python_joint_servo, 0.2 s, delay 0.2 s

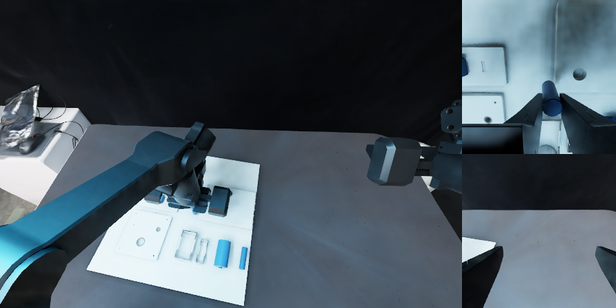R joints 0 68 75 -45 -1 1, 347 -247 302, 79 2 -62, 0 -100 -3, 86. L joints -21 107 80 -61 -1 -11, 332 128 75, 5 0 -100, -17 -98 -1, 13. Camera 147 39 557, 59 -1 -81, 1 -100 2
right.servo_j([-0.008, 1.193, 1.301, -0.780, -0.024, 0.019])
right.gripper.move(0.086)
left.servo_j([-0.360, 1.870, 1.404, -1.059, -0.017, -0.185])
left.gripper.move(0.013)

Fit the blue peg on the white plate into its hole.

left.servo_j([-0.009, 1.636, 1.109, -1.054, 0.006, 0.164])
left.gripper.move(0.000)
